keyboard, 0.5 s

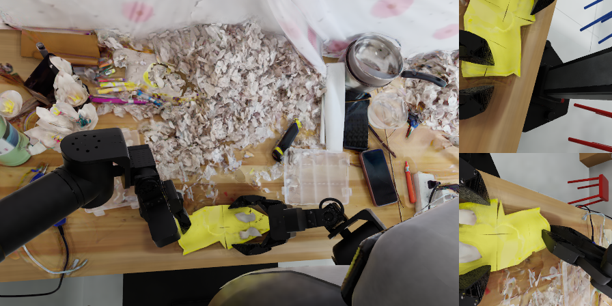R 193 853 25, -79 61 -7, -9 0 100, 84. L 60 846 8, 32 82 -47, -92 14 -38, 28. Camera 860, 22 95 24, 98 -22 0

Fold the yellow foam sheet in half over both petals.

R> a2 f6 x1 L> d1 f2 x28
